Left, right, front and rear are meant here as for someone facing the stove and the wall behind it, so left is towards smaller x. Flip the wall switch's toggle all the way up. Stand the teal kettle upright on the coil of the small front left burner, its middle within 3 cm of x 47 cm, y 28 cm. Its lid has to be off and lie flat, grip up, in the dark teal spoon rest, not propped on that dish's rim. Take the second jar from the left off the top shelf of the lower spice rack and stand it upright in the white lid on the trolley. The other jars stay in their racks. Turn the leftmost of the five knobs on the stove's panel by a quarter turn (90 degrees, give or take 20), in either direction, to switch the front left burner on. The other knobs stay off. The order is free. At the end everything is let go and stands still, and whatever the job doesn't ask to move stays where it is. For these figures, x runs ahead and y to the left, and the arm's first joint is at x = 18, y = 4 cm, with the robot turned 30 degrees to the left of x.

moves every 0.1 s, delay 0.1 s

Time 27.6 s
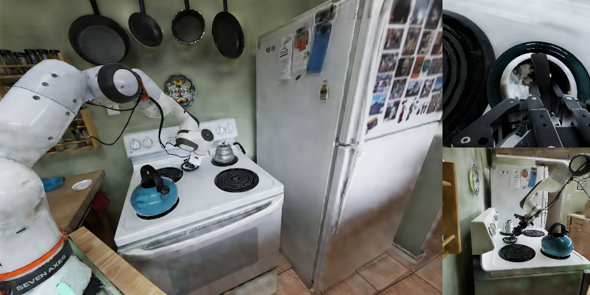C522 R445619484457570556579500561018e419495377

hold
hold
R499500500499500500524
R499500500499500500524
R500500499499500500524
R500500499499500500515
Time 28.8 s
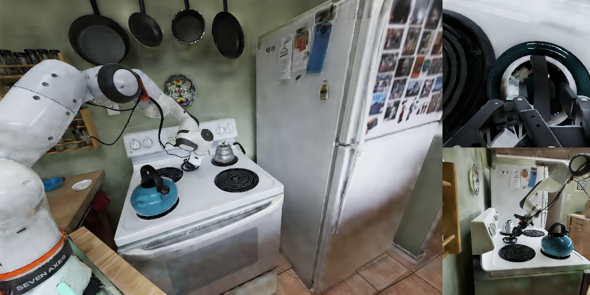C522 R445619484457571556579500561042e418495377

hold
hold
R501487498
R503475496
R496453493501500501500
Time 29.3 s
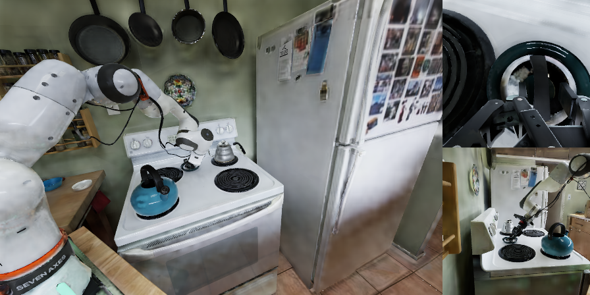C522 R446618484457571556580500561042e417493376

R488436490502500502500
R463431485504501504500
R441434481506502505500
R424440478507502507500
R417445477508503507500
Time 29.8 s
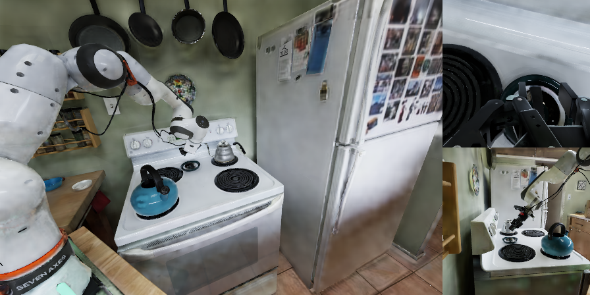C522 R436596486456566561581500559042e412481368

R418449476509504505500
R421451475509504504500
R421457473510506504500
R421461473511507504500
R421471472511508503500
